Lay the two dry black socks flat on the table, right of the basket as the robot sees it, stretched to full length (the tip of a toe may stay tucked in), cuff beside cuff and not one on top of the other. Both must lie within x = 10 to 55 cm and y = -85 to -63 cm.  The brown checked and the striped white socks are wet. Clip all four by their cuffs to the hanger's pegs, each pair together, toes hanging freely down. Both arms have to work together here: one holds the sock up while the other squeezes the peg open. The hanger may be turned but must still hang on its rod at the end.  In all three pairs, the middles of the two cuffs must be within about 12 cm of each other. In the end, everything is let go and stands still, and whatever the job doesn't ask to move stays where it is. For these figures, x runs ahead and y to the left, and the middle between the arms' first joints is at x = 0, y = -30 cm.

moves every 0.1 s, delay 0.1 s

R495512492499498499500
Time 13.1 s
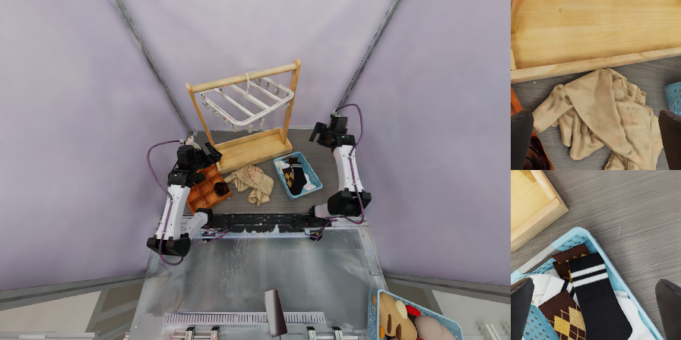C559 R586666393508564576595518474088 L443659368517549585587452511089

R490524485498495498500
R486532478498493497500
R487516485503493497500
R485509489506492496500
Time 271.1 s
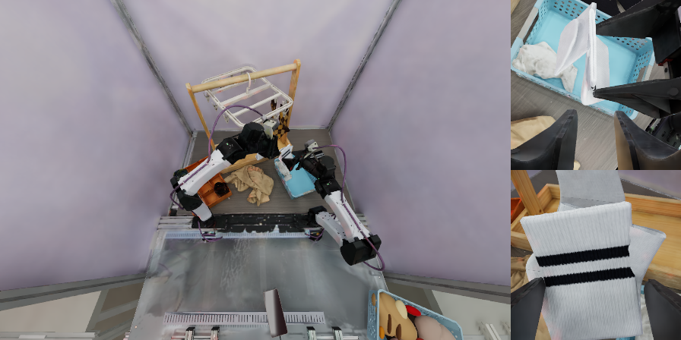C559 R538661367435502576576512564072 L525640358573548548565469431025

hold
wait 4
L505504504
L509508507501500501500
L513510509501499502495
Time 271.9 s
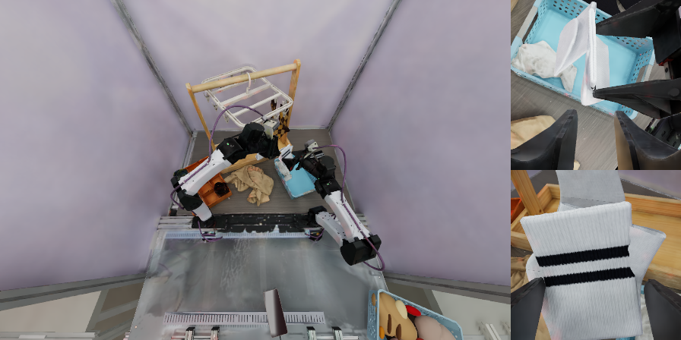C559 R538661367435502576576512564072 L525641359573549547566469431025

L514508510502499501495
L513503509503499500500
L508496507504499498500
L507492507504499497500
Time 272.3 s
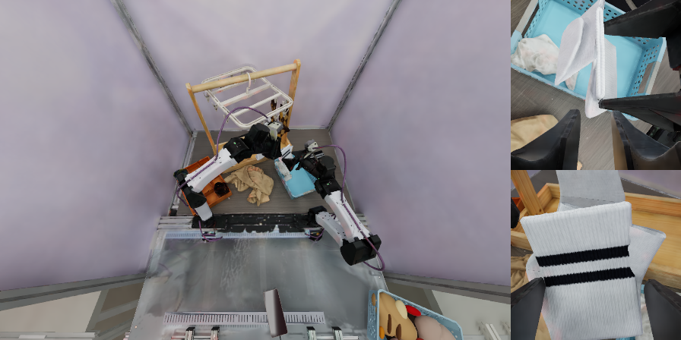C559 R538661367435502576576512564072 L528647361571553546567470432021

L508492507505499497500
L509494508504499498500
L510496508504499499500
L509497507504499499500
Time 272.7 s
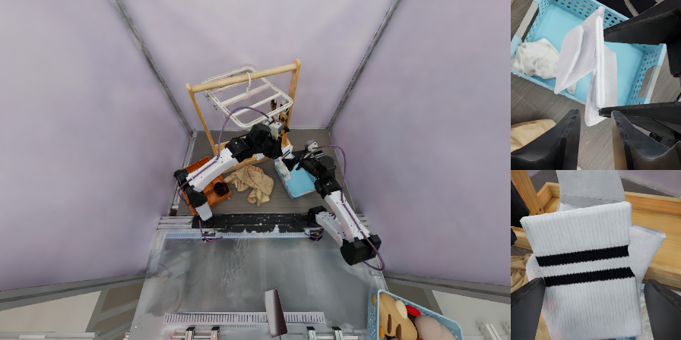C559 R538661367435502576576512564072 L530647363571553547567470432021

L506496505504499499500
L504493503504499498500
L504492503504500498500
L503493502504500498500
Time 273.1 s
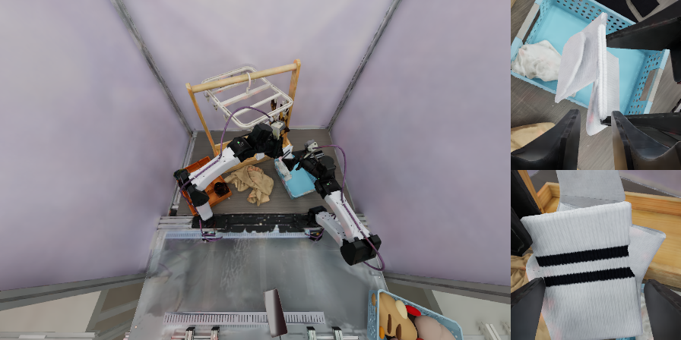C559 R538661367435502576576512564072 L531648363571553547567470432021

L503493502504500498500
L503494502504500499500
L502496501
L501498499
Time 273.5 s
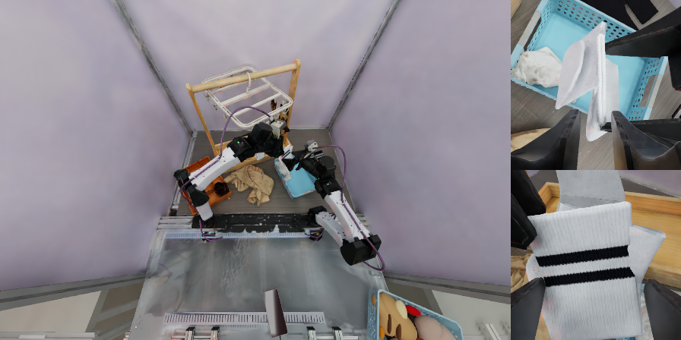C559 R538661367435502576576512564072 L531646364571550549567471432021

L501499498
hold
hold
hold
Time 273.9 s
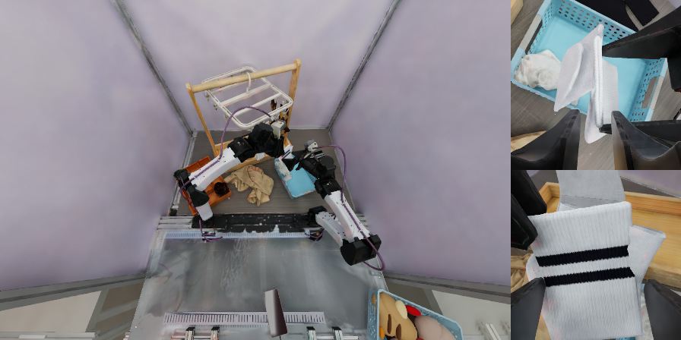C559 R538661367435502576576512564072 L532646364571550549567472431021

hold
L500499499499500500491
L500499498499500500491
L500499498499500500482
L500500498499500500487
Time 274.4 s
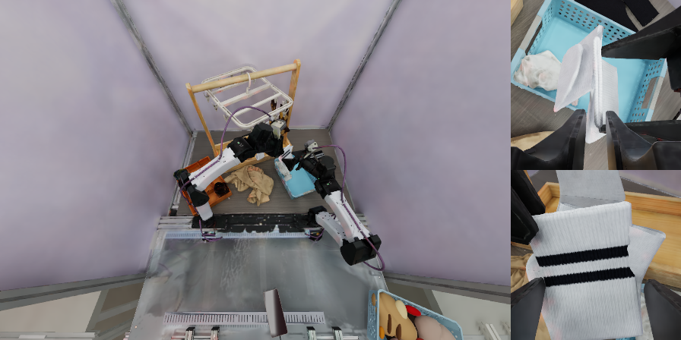C559 R538661367435502576576512564072 L532646364571550549567472431006

L500501499499500500494
hold
hold
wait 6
R500500499500500500514
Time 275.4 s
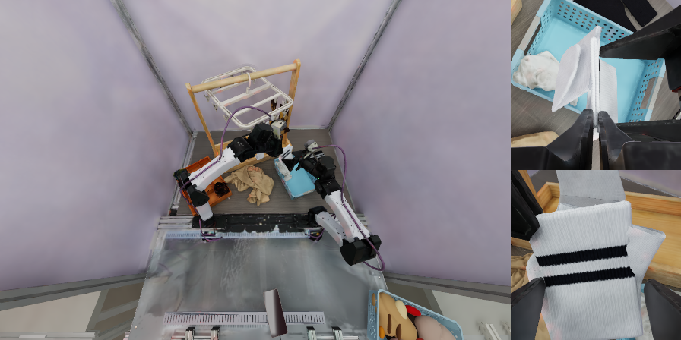C559 R538661367435502576576512564072 L532646364572550549567472431003

R500500499500500500508
R502499497500500500511
R504498495
R506497493502500500500
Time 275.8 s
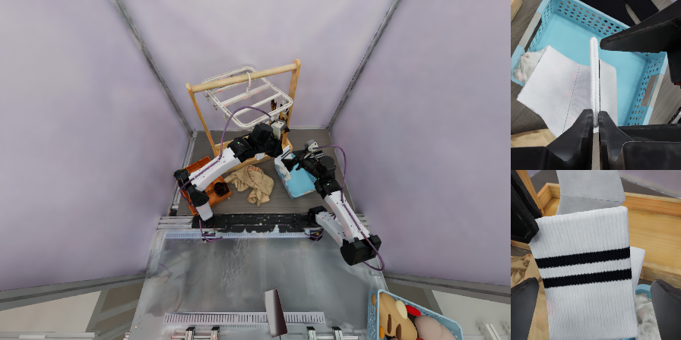C559 R539660367436501577576512564084 L532646364571551549567472431003

R506497492503500500500 L501498501
R503499493503499500500 L501498501
R500502495508497502500 L501498501
R498501496513497503500
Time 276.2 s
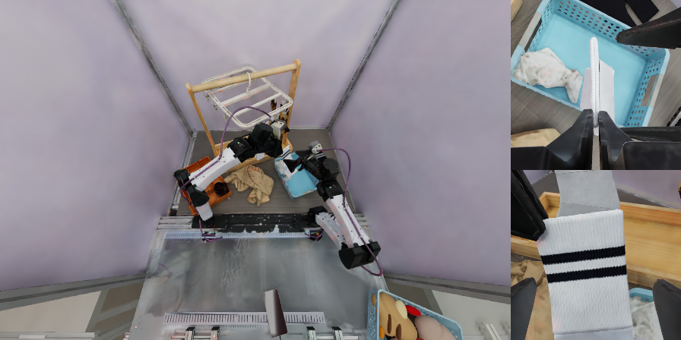C559 R541658364436496577577509564084 L532646364571551549567472431003

R498498498519496505500
R497486497524496506500
R497479497521497506500
R497478496516497504500
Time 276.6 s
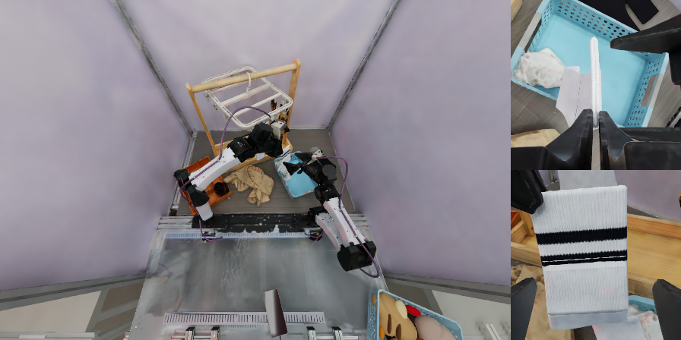C559 R541662365435485575575503566084 L532646364571551549567472431003

R498480496511498503500
R499487497507498502500
R499493498504499502500
R499497499
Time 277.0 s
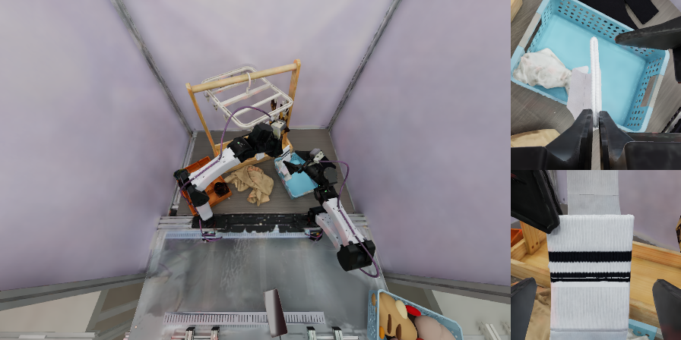C559 R540656364434477572574499567084 L532646364571551549567472431003

hold
hold
hold
hold
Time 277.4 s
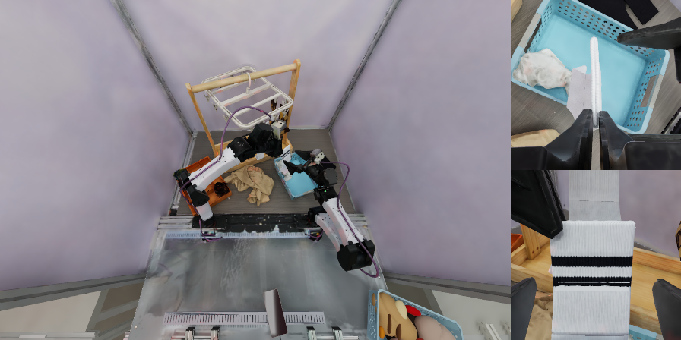C559 R540656364434475571574498568084 L532646364571550549567472431003

R500502501
R500502501
R500502501
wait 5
R497501504498500499500
R494501506
R492500508
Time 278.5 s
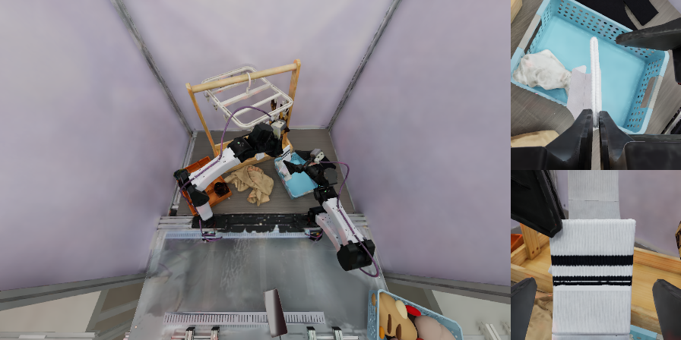C559 R540657365434476571574499568084 L532646364571550549567472431003

R493496505
R495490504502500499500
R495485503504500499500
R494484504504499499500
